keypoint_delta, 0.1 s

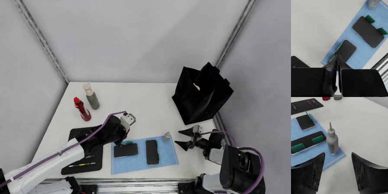R 208 758 309, -89 6 44, 44 1 90, 64. L -91 690 284, 49 71 50, 72 0 -70, 0. Camera 842, 2 79 62, 100 -2 0

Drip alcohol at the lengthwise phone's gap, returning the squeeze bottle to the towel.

R496509509498503490498494500 L500500500
